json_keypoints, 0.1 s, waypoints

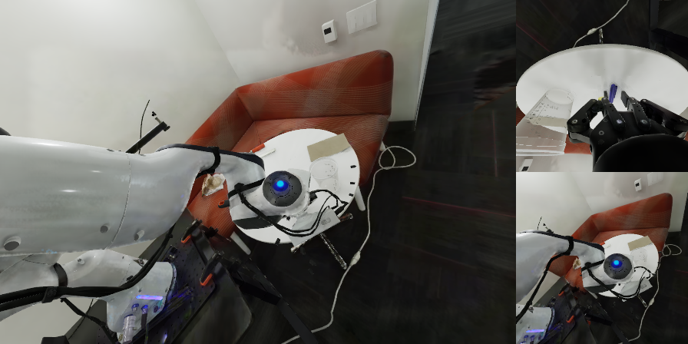R 504 -191 21, 18 39 -90, -90 44 1, 37. Camera 367 -524 574, 22 73 -64, 63 -61 -48
{"arm": {"points": [482.2, -237.4, 129.8, 529.9, -203.6, 21.2, 478.6, -178.2, 21.7]}}

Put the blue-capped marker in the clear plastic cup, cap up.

{"arm": {"points": [482.4, -237.3, 123.0, 514.6, -196.5, 14.4, 496.8, -187.3, 14.4]}}
